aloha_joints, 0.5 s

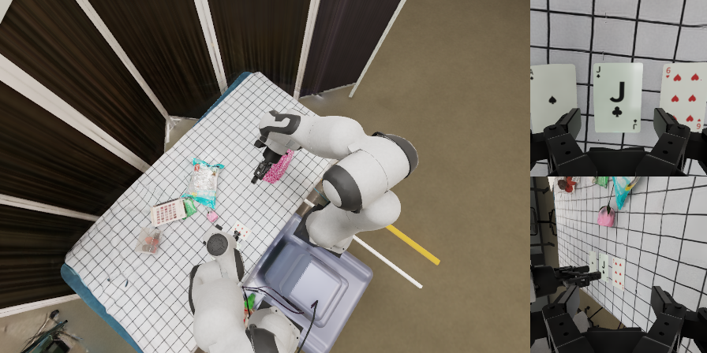R joints -16 -4 -12 -153 52 110 -106, 347 -248 156, 7 82 -57, -4 -57 -82, 71. L joints 7 3 -39 -163 9 165 -81, 302 49 44, 1 0 -100, -7 -100 0, 71. Camera 161 -18 1190, 15 -24 -96, -85 -53 0
[0.131, 0.055, -0.683, -2.839, 0.149, 2.883, -1.414, 0.84, -0.287, -0.063, -0.206, -2.671, 0.913, 1.916, -1.842, 0.84]

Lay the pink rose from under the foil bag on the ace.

[0.110, 0.089, -0.650, -2.632, 0.113, 2.681, -1.250, 0.84, -0.287, -0.063, -0.206, -2.671, 0.913, 1.916, -1.842, 0.84]
